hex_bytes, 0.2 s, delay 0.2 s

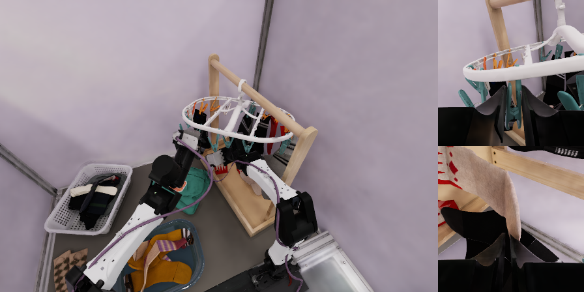R 49 682 614, -39 60 70, -29 -80 52, 4. L -73 448 477, 32 -32 89, 94 20 -27, 17. Camera 916, 0 73 68, 100 0 0

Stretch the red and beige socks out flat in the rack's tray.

7DB8198518097DD82CFFF800800800800800800DD3
